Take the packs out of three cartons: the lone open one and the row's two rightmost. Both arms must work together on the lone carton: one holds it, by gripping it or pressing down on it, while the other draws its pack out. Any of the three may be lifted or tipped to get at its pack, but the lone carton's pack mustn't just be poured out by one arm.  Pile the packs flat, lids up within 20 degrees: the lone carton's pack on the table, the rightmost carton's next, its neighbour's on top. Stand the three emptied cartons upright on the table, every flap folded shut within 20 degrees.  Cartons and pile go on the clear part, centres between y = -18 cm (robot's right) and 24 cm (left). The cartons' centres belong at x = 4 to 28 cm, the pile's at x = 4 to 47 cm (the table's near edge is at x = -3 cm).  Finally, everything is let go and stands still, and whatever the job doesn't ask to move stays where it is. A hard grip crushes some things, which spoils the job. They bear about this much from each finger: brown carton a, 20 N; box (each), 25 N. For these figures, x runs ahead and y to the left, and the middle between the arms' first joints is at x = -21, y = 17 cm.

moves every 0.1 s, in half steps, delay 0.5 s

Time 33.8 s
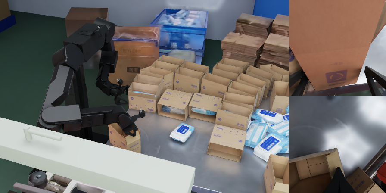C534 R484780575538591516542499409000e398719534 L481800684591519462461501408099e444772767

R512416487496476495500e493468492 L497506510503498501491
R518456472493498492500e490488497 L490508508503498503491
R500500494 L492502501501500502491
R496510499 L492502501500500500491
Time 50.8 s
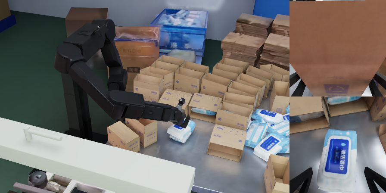C534 R544782606531580552586499449086e465711559 L482799624561518423422501438099e461782733

R442466461492486503484 L467486609501482504500
R428484453489484506484 L469484609501482504500
R416506443487484507484 L471484610501480504500
R408512437485482505484 L474484611501480504500
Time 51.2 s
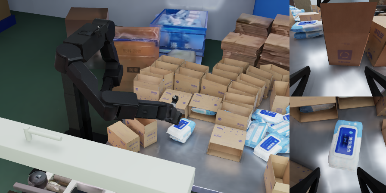C534 R534775600525583549590499456057e458707551 L474799642567520429427501431099e453780747

R440508462491488503484 L475486609502480506500e465456570
R477502489498496501485 L478490610502480506500e469452568
R500498506500498500488 L489484606501478502500
R501498508500498500492 L499482611500474500500
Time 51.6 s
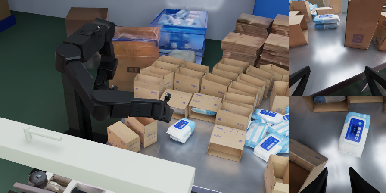C534 R519772590516588545595499468028e449702544 L467798667577523441439501421099e442774764

R501498508 L513478608498470494500
R501498508 L526476610499468490500
R500498506 L536476606496466489500
R501498504 L539474605495466487500
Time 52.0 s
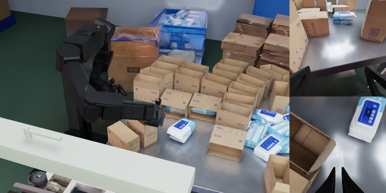C534 R513772585514589543595500470003e444701541 L463797686584526452451501413099e435766775

L549488561497476491500
L556502514501490496500
L543500491
L523496494
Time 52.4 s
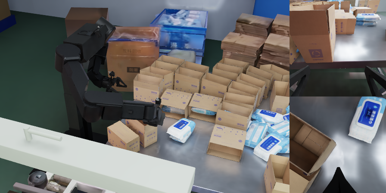C534 R513772586513589543596500471000e444701541 L467795710595520475475500403099e426756784

hold
hold
hold
R493502517 L517510488500498500500
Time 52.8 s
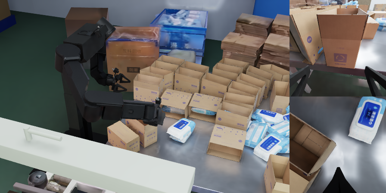C534 R514772586513589543596500471000e444701541 L475794715597517482482500402099e424753787

R484502533 L532518478500494500500
R482536532 L546516473497496497500
R487574511 L543514476
R484560503 L533514499
R479522514499504504500 L534508513
R475494524 L532502512
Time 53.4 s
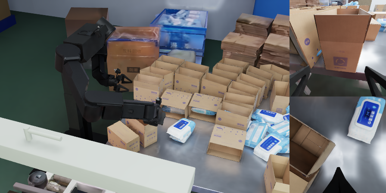C534 R513772590515589543596498471000e444702542 L479796713597518485485500401099e427756785

R468488535 L534496507502502495500
R462510531 L539494490501514496500
R461526529 L543494483501524497500
R467544520 L543494489505532496500
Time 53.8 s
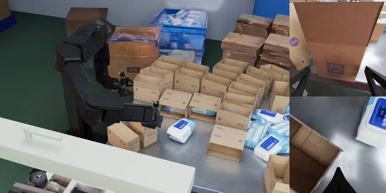C534 R510781594513590542596500471000e444705542 L484800712597519485485499401099e430759783

R470556511 L533496490503534497500
R481486500501494504500e485506495 L519500500504520499495
R485418499499486504500e485470488 L512500504504506499495
R500422500504494499500 L502500495500502500491
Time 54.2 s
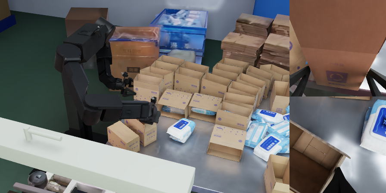C534 R508780600515589543596497471000e443706541 L490799711596518477477499403099e435757785

R511460490499500492500 L502498495500502500491
R500498489 L503498497499502498491
R493508492 L504498499499500498491
R493508492 L504500499500500500495
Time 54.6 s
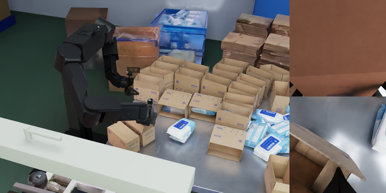C534 R502780603507590544597503477000e442708541 L494799710591517463463500407094e444751789

R492508490 L504498499500500500495
R495506491 L504498499499500498495
R499502496 L501498497499500498505
hold
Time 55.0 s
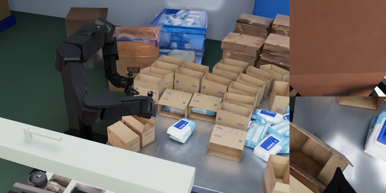C534 R504773602511589544598499479000e441705541 L494799709591517463462500407088e444751789

hold
R465498534 L490486489502502499500
R431494567500496500500 L479472478
R394492595505486502500 L475470473511508494500
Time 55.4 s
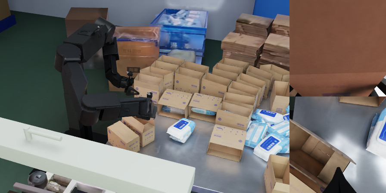C534 R503774601511590543597499478000e440705540 L494799709591517463462500407088e445752789

R394490602505486502500 L478468468515514488500
R394490597503486503500 L486472473520516484500
R392492596504486505500 L491470480523518481500
R392494596504486505500e501550510 L493478486526516482500
R393494598503486503500e510560517 L492484490530514483500
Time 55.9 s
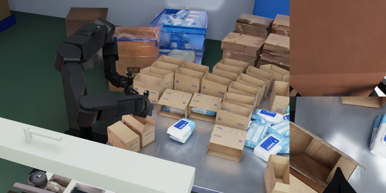C534 R493773612513590542597497478000e438707539 L491797707590519462459510409088e446752788

R433528573506488500500 L490488484530512483500
R469560539506488500500 L492488484532510482500
R516550479 L493490481534506482500
R545518448496504506500 L493492479535502479500
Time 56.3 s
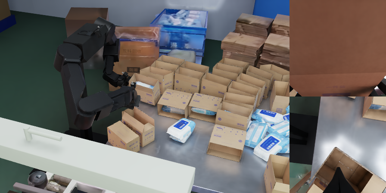C534 R477773625509591541598499481000e437712540 L489793703588516456453529417088e450753786

R567494438496506499500 L494496477535496479500
R573498431495508498500 L496494476535490479500
R557518446498508501500 L491498476537488478500
R548528455498508501500e496506499 L494494472537486478500
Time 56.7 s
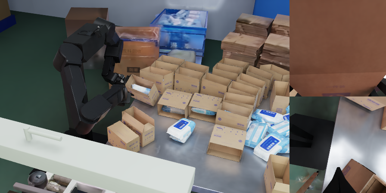C534 R467781635505589546599500489000e437720541 L486792700587518453452555432088e453755784

R536542464496506501500e497518503 L496494472539486478500
R530552472496508501500 L494490470536486476500
R515488482497498503500 L494492470536486476500
R509416490499490503500 L494494470539486478500
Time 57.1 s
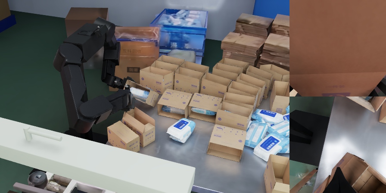C534 R477781625505589546599499489000e436717540 L484793693591516462467583455088e446760781

R510412456501486496500 L492494471539486478500
R501448415500486494500 L492492471536486476500
R489488381496496499500 L492494477535488479500e482524466
R497494378496498499500e432478477 L494494483534492482500e487516475
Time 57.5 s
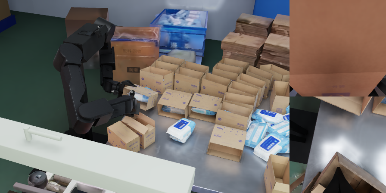C534 R479783621503589545599502489000e434715539 L483793686596509473486597482088e438767774

R507530425e463516492 L499488490533498484500
R520568465497508499500 L502486495529498485500
R507556508503504508500 L503478497525498487500
R519508523 L503478497523498488500
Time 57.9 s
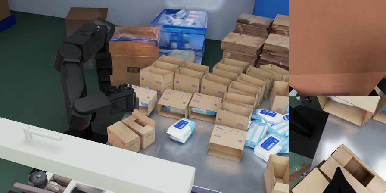C534 R476773607498589546600500504000e429709536 L481793682598500482502599512088e433772768

R540484528 L500480500524500489500
R549492529 L498482501524500491500e484498502
R544514533 L498482501524500489500e484498502
R538526529 L496484506523496492500
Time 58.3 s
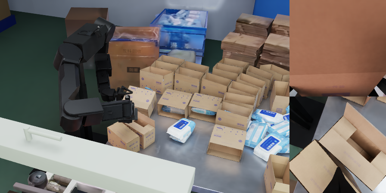C534 R476781600499589545600501502000e425711535 L482792681598495482512593535088e432773766

R529540517 L496490506513498495500
R523550511 L495492504
R511486507499496504500 L502496529494500502500
R508412506499488503500 L510498552492500503500
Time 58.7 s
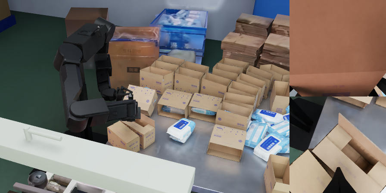C534 R484780606500589546600499502000e431714538 L482790680597490480519583552088e432773766

R547414530499484496500 L519502572495498504500
R579450561500486494500e589486542 L522498573494498502500
R585488589503484501500e613514566 L518498568494498502500
R584498587503488503500 L518498568494498502500
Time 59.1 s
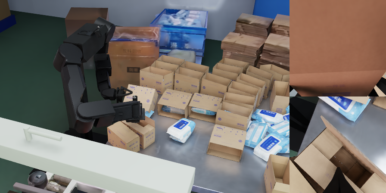C534 R485784609498589546600501502000e437715540 L482789680597490480520583552088e432772768

R560530542 L513488555487500505500
R533566509 L508476542479500507500
R492548473 L502470525469502513500
R462516460500504506500 L498464511459504517500
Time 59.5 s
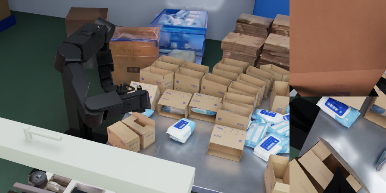C534 R496772619495589544599499515000e447711545 L487790693598491480518586548088e435766776

R457486450 L497472510455506518500
R461482450 L496484512452510521500
R465502468 L496492512454510521500
R472520474 L494496513457510522500
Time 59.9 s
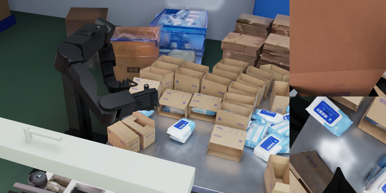C534 R502781624493589544599499517000e455716551 L489789701598495481511593534088e437759782

R476538485 L491500510457510522500
R479546488 L491502510459512521500
R490490495 L493506509459508521500
R497436497 L494502506458506519500
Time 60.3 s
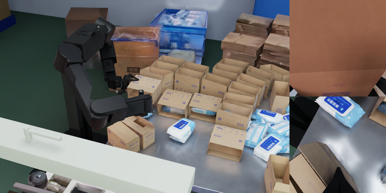C534 R494780613494590544599499516000e446719546 L490785703597503476496600494088e440755786

R497436520498486501512 L497500503455504518500
R508450540498474494512 L496500501457504517500
R498488579502462499528 L496502501460500519500
R493508600503456503519 L497500499459498517500
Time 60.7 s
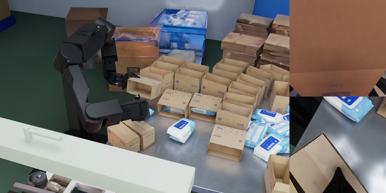C534 R489783612492589545599501516000e444718544 L489785704594509468479590462088e443753788

R500518602501454502528 L499496496457496517500
R504522594498456501520 L498492494457494517500
R507524591499460503529 L497486492455494516500
R503524592501460502519 L497486491453492517500
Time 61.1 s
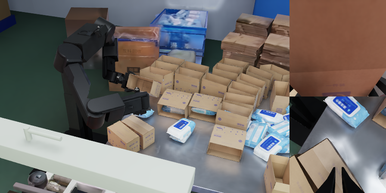C534 R490775620486590542594499534024e451716549 L490786705593511466468569436088e448753787

R506522594501460502528e572522600 L498484488453492517500
R506518595501460504519e571504604 L498480488452490519500e458500508
R508514593498460501529 L500476489451490517500e436498517
R508512593498460501520 L499482504452482519500
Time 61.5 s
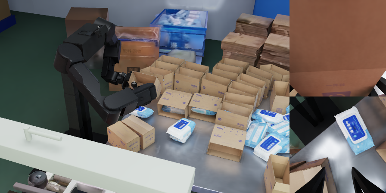C534 R489778637475590536580499560055e465720562 L490788706594514468465546418088e451755784

R507502555497474499511e544462571 L501482502473490508500
R503496520497492499500e521474529 L503480501490496501500
R505500490 L497486499
R504500488 L500486500
